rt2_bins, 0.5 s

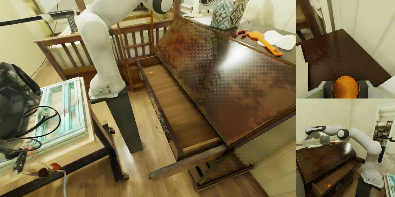R 838 291 544, 34 55 -76, 85 -53 0, 30. Camera 64 -644 772, 15 70 -70, 95 -30 -9

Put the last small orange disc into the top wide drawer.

0 128 128 128 128 128 128 255
